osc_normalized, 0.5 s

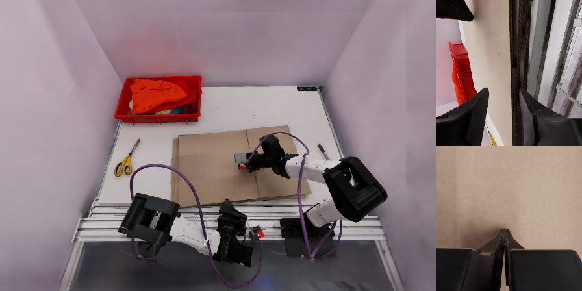R 266 -58 45, 19 80 -57, 91 8 41, 0. L 74 5 51, 84 -32 -43, -46 -3 -89, 41. Camera -122 25 855, 51 2 -86, 0 -100 -2

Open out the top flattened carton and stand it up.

[0.001, -0.001, 0.004, -0.001, 0.002, -0.005, 1.00, 0.003, 0.001, 0.000, 0.001, -0.010, -0.003, 0.02]
